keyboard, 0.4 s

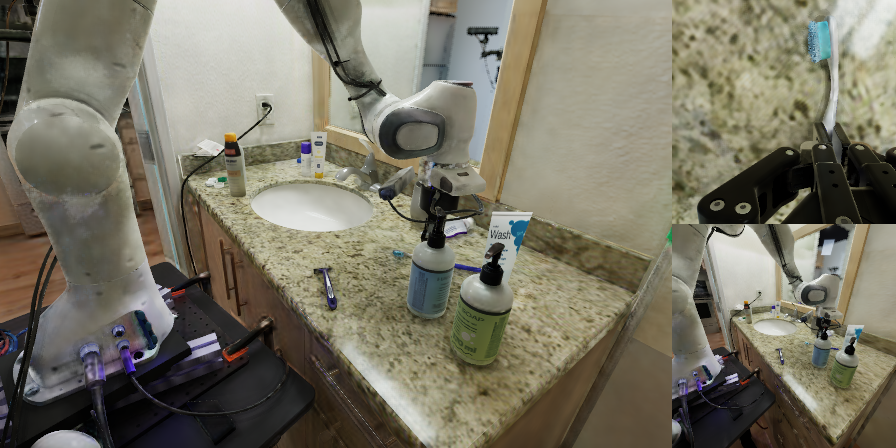R 207 385 629, 1 100 0, 45 0 89, 9. Camera 400, 1 44 90, 100 -1 0

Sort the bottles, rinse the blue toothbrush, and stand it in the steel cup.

> a18 r49 w14 q4 x9
